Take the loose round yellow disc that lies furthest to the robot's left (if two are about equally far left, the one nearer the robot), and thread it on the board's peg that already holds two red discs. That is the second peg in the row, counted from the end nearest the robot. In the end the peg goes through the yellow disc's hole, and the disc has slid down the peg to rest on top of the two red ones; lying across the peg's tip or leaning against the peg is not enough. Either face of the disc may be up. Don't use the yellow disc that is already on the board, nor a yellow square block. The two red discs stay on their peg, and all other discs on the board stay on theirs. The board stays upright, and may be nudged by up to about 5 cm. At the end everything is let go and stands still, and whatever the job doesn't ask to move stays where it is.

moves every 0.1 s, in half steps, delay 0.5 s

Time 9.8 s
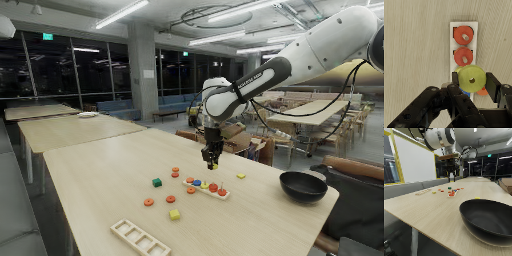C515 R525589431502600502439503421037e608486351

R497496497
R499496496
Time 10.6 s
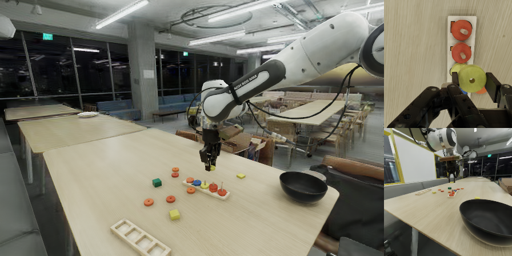C515 R522591432500600500441500419037e606488353

R503498497
R511510494
R516522492
R518544492
R516562492
R511566496
R504564499
R499552503
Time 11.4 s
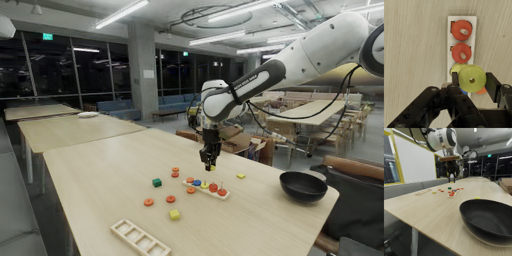C515 R523591432500600500441500419037e607488353

R497542505
R496528508
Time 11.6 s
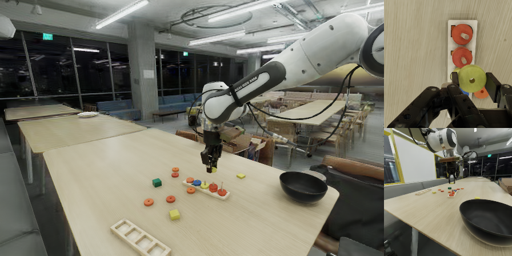C515 R524594431501600499441500420037e607488353

R496520508
R496514508
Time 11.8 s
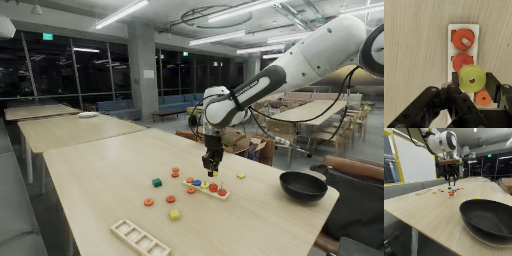C515 R525598430501600499440500420037e606488354

R496512508
R496512508
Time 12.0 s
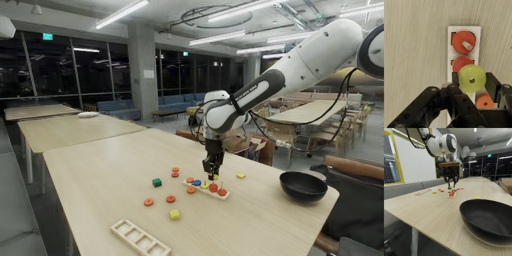C515 R525601430501600498440499420037e606489354

R496512508
R498512507
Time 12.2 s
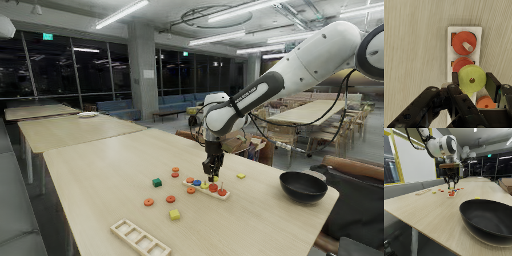C515 R525602429501600498440499420037e606489355

R499510504
R501506504
R503502503
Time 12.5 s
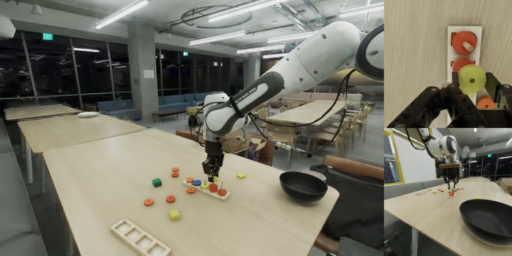C515 R525602430501600499440499420037e606489355

R503498503
R503498503
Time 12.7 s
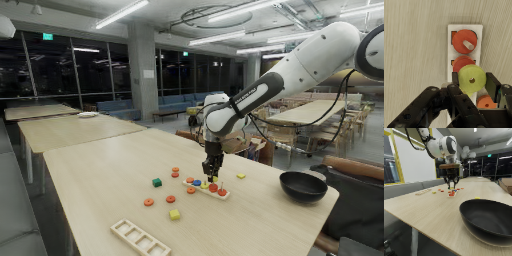C515 R525603430500600499440500420037e605489355

R503498501
hold
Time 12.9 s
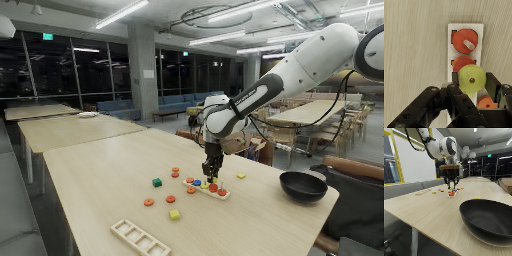C515 R525604430500600499440500420037e605489355

hold
hold
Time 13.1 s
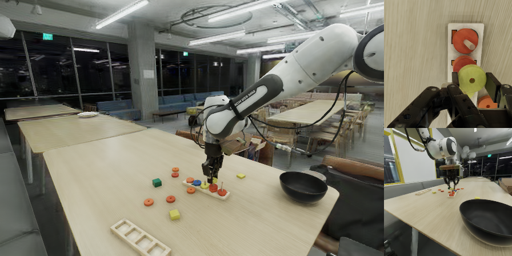C515 R525604430500600500440500420037e605490355

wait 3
R500500500
R500502500
R500504500
R500504500
R500506500
R499508498
R499508498
R499512498
R500512500
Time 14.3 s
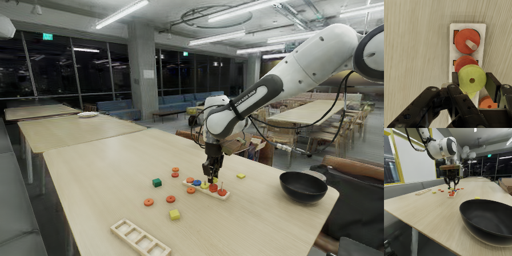C515 R525605430500600500441500419037e605490355

R500516500
R498516501
R498516501
R498514501
R498512501
R498510501
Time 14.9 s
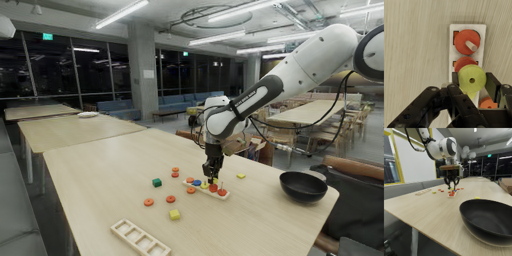C515 R525605430500600500441500419037e605490355

R498508501
R498506501
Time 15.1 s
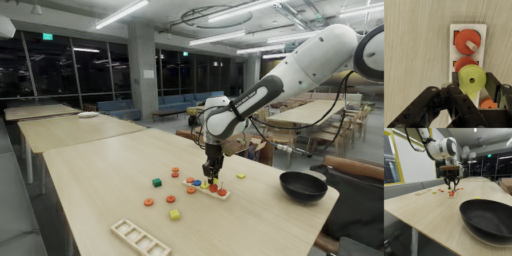C515 R525605430500600500441500419037e605490355

hold
hold
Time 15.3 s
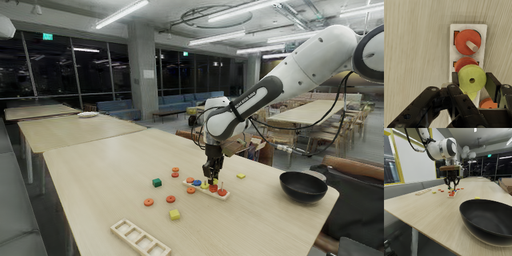C515 R525606430500600500441500419037e605490355

hold
hold
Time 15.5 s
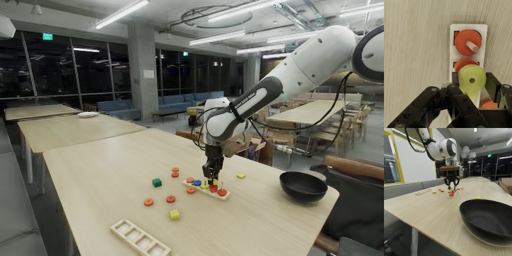C515 R525607430500600500441500419037e605490356

R498502501
R498508501
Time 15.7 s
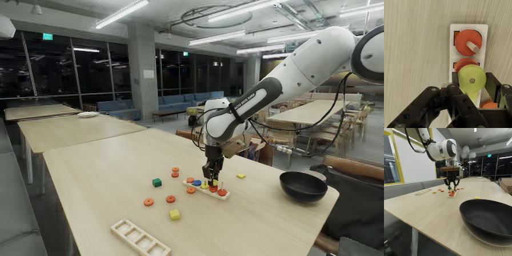C515 R525607430500600500441500419037e604490356

R500512500
R500516500
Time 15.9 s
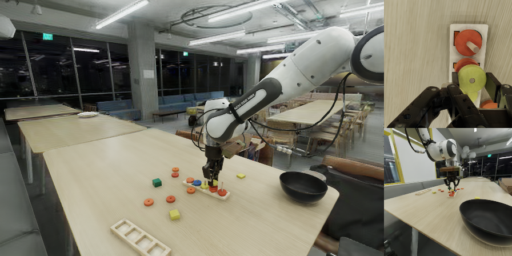C515 R525607430500600500441500419037e604490356

R500516500
R500514500
R500508500500500500520
R500504500500500500520
R500500500500500500520
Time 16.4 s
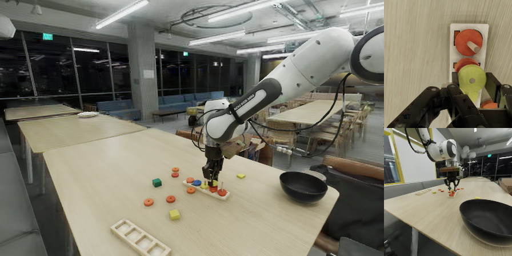C515 R525608430500600500441500419037e604491356

R502500499500500500513
R502488499500500500505
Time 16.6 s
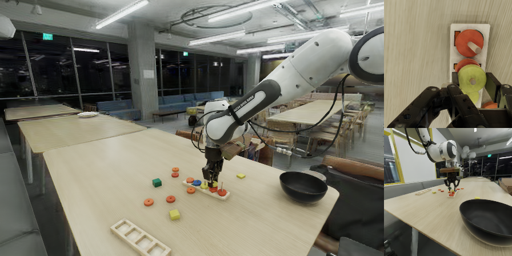C515 R525609431500600500441500419037e604491356

R502476499
R502446499500500500528
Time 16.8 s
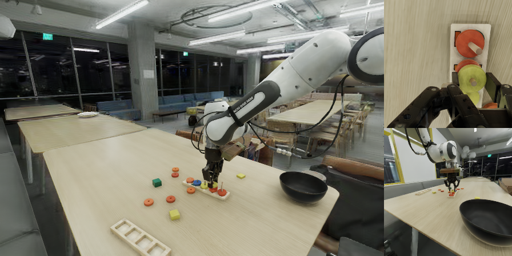C515 R525610431500600500441500419043e604491357

R501416497500500500528
R503396497499500498526
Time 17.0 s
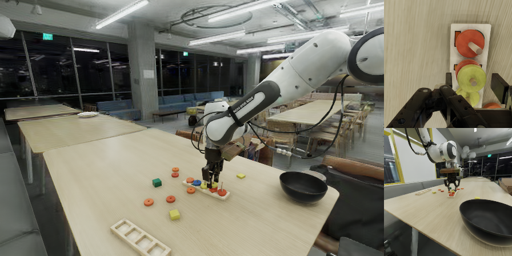C515 R525610431500600500441500419057e604491357

R506386492497500499517
R508404491497500497508
